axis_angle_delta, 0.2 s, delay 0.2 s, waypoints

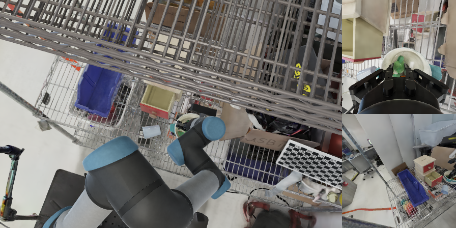R 558 -106 33, 13 31 -94, 12 -95 -30, 28. Camera 241 -146 1362, 25 9 -96, 32 -95 0

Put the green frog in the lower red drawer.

position: 0.6 0.8 7.6; rotation: -0.60 -0.34 -0.72 6.8; gripper: 0.0
